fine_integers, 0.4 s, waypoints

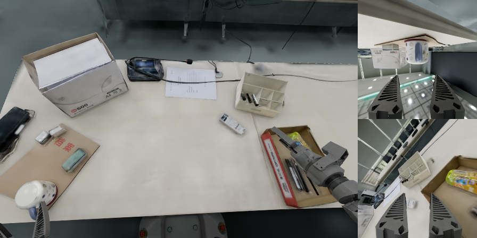R 556 -418 128, 81 8 -59, -39 -68 -63, 82. L 323 560 134, 90 43 7, -43 90 0, 119. Camera 365 63 760, 42 -7 -91, -6 -100 5
55605,-41788,12801,-22841,9418,-11138,8242,32295,55978,13379,-3341,14736,3610,11850

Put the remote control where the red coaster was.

57152,-37311,12890,-24539,4196,-11942,8298,32294,55973,13376,-3348,14742,3618,11996
